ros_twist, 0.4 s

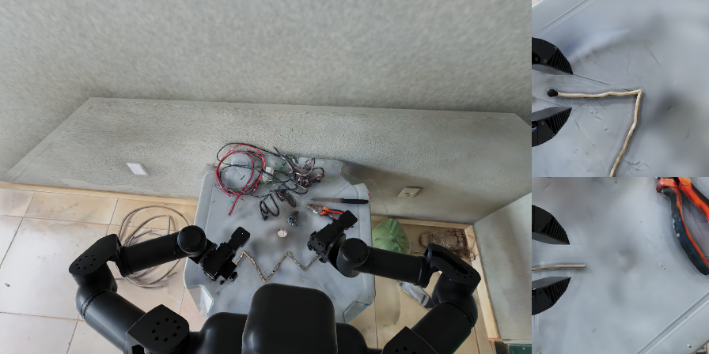R 340 -137 42, 0 1 -100, -70 -71 -1, 40. L 242 183 41, 1 0 -100, -52 -85 0, 41. Camera 52 50 1183, 45 2 -89, 8 -100 2

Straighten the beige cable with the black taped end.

right_twist: {linear: {x: -0.007, y: -0.004, z: -0.044}, angular: {x: 0.00, y: 0.01, z: 0.00}}
right_gripper: {position: 0.040}
left_twist: {linear: {x: -0.012, y: -0.003, z: -0.042}, angular: {x: 0.00, y: 0.00, z: -0.03}}
left_gripper: {position: 0.040}
